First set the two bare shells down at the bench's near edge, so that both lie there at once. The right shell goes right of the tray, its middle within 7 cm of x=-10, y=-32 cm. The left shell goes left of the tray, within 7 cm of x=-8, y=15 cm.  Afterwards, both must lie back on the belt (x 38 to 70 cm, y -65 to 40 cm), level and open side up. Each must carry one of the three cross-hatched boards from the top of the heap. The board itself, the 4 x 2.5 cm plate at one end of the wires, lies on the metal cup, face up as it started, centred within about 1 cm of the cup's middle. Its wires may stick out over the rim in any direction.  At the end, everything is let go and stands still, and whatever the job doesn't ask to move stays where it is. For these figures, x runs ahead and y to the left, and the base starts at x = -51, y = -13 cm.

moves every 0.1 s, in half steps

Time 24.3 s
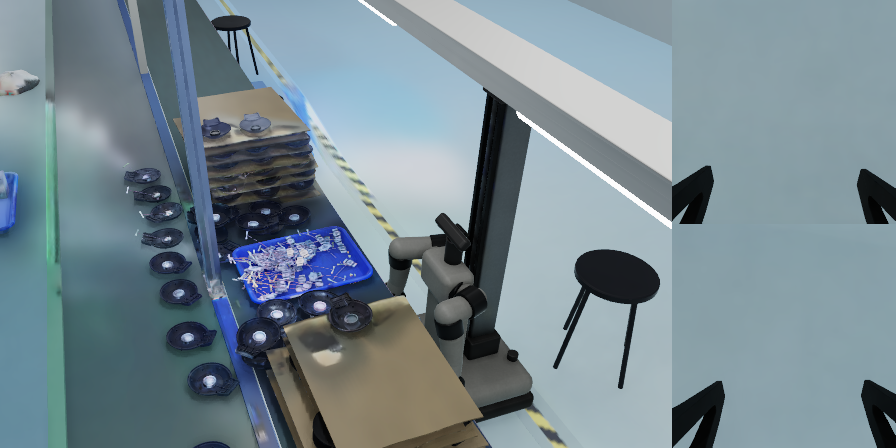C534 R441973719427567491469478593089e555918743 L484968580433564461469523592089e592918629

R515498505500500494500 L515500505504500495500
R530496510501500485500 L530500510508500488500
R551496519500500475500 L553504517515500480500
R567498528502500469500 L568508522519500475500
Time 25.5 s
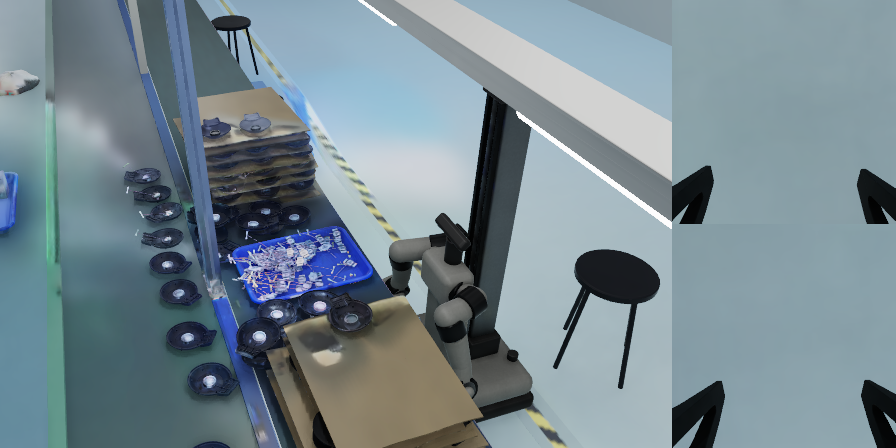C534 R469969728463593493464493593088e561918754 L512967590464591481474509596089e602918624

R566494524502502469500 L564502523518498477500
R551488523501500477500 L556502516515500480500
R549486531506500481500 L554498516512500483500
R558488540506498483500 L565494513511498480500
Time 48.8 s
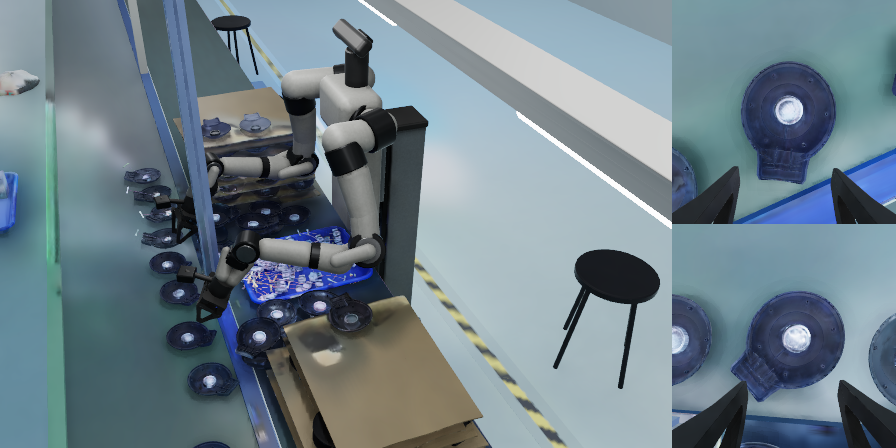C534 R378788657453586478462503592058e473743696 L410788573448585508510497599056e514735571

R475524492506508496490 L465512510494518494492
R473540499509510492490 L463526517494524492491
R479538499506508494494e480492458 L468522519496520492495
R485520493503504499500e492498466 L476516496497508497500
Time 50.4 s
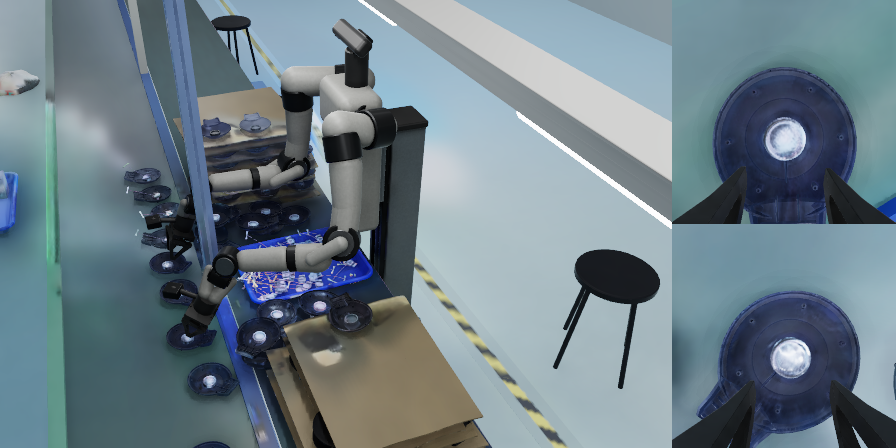C534 R373803656458590485466500594047e468742687 L402803574457590511524499597047e501729570

hold
hold
hold
hold
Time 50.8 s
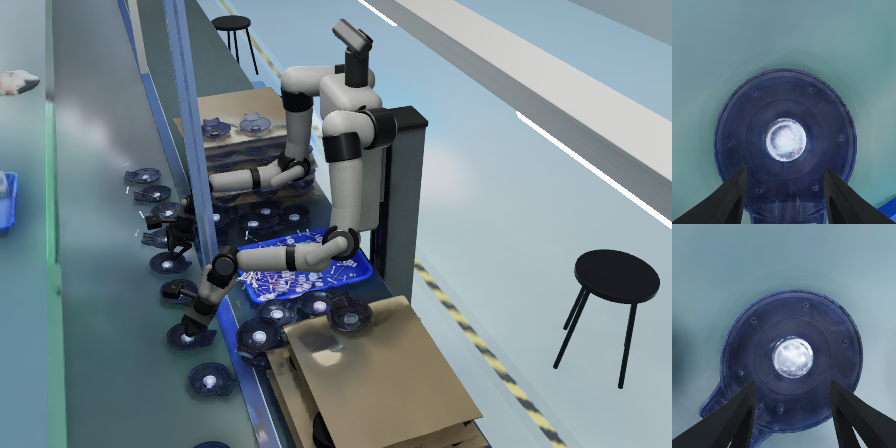C534 R373803656458590485466500594047e468742686 L402803574457590511524499597047e500729570

hold
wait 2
R494514500 L491514501
R486530498501500498500 L484530503
R486532498 L485528508
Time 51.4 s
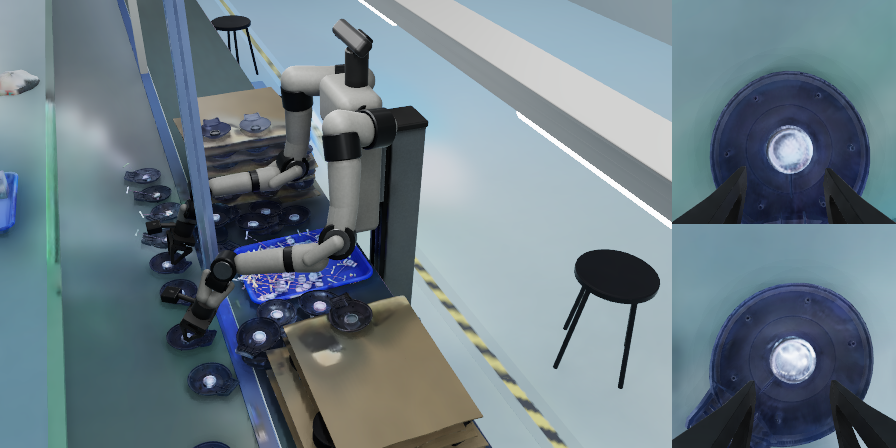C534 R373808656460591485467500594047e467741685 L401807574457590511524500597047e498729572

R483514494 L487518508
R481502494 L488508504
R487502496 L491506501498500499500
R490504499 L494506500
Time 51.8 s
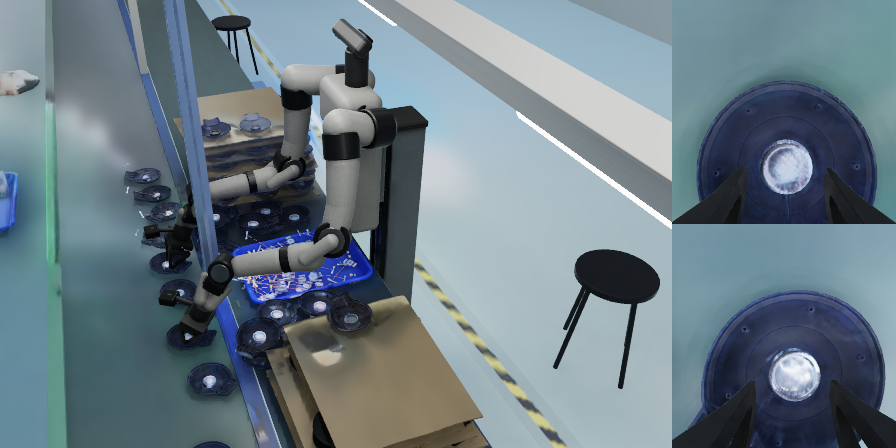C534 R371811655460590485467501594047e464740684 L399810574457590511525500597047e495730574

R490504499 L495504503
R490500497 L495504503
R489500496 L496506501
R490498497500500500460 L496502501500500500460
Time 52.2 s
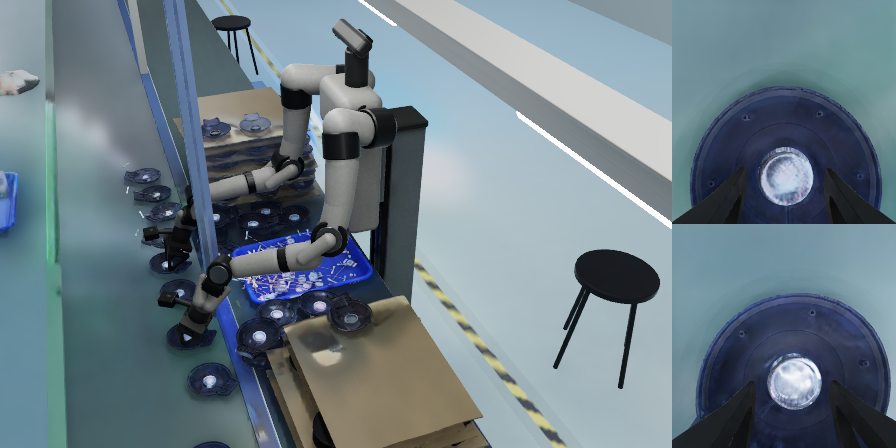C534 R370812655459590485467500594040e463739683 L398812575458590511525500597040e494729575

R494496500500500500460 L498500499500500500460
R499498497498500499467 L498498499500500500467
R499498497500500500470 L500498500500500500470
R498498499500500500470 L500496500500500500470
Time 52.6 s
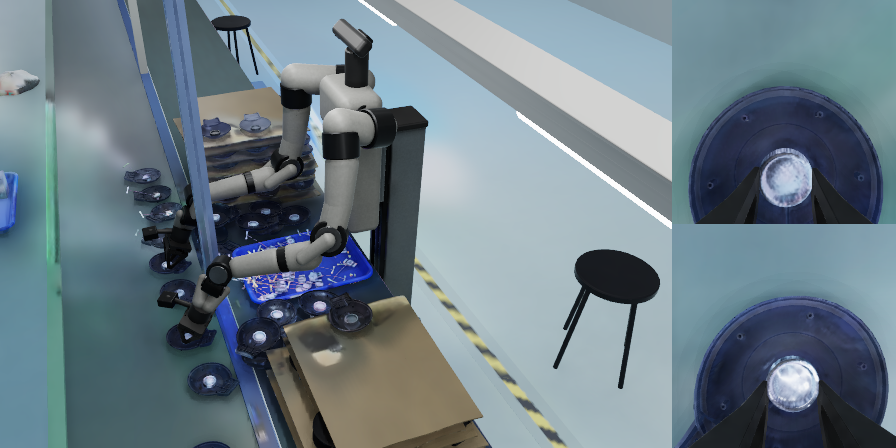C534 R370812655460590485467501594031e463739683 L398812575458590511525500597031e494729575

R498498499500500500470 L500498500500500500470
R498476499 L503482499
R498454499 L501464498
R502422501499490502490 L503438499
R508412507499480502490 L509426497500498500490
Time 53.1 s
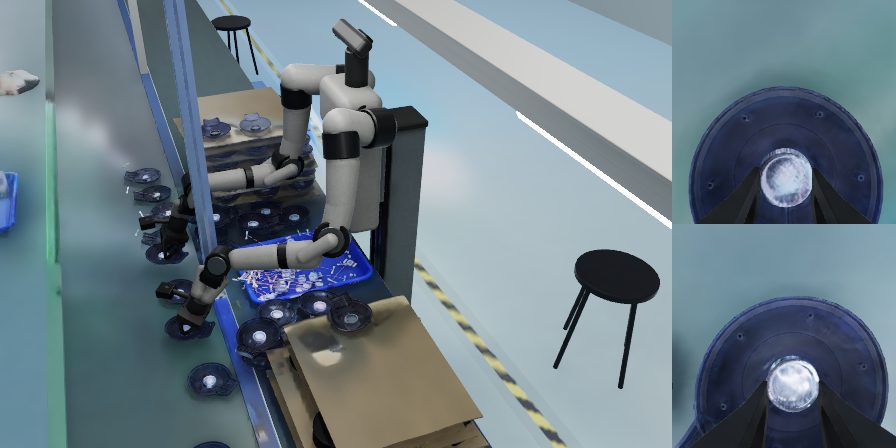C534 R369800654459589482463502593031e463739687 L397802576457590511526500597031e496729572

R518418510501470504490 L515414499501498504490
R523430512501464504490 L524416497501498504490
R527432513501462503490 L529420495501498504490
R523430518501462503490 L530422497501498504490
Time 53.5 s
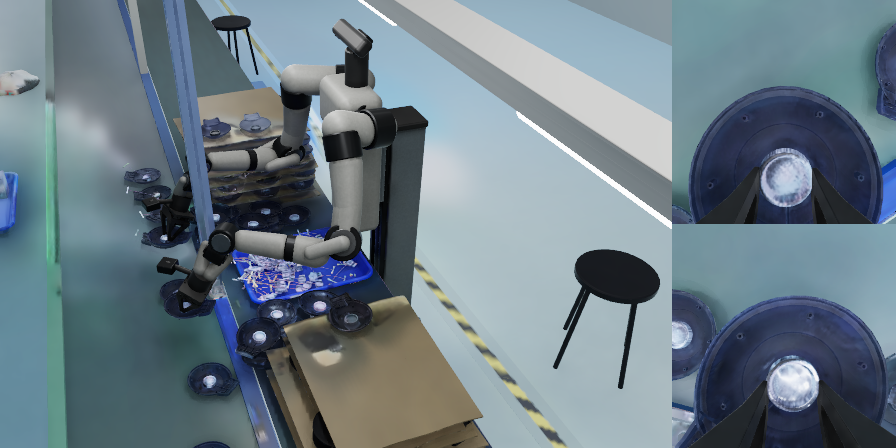C534 R373785655462588471442502581031e463737702 L400784577453587512526500597031e502727567

R511454512501478503490 L521456499
R501482509503494503490 L512490496
R506502500 L512508496
R508504501 L509506497
